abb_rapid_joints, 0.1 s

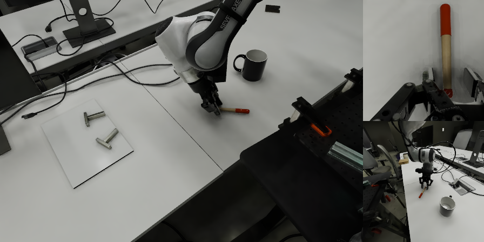R joints -10 71 31 -99 -58 120 9, 443 125 16, -34 -38 -86, -76 65 1, 44. Camera 19 502 634, 56 -30 -78, -51 -86 -4
MoveAbsJ [-10.0,71.3,30.5,-98.6,-58.1,119.6,9.2], vmax, fine, tool0;
g_MoveTo 43.8;

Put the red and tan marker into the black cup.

MoveAbsJ [-9.9,71.0,30.5,-98.9,-58.2,119.5,9.3], vmax, fine, tool0;
g_MoveTo 39.3;
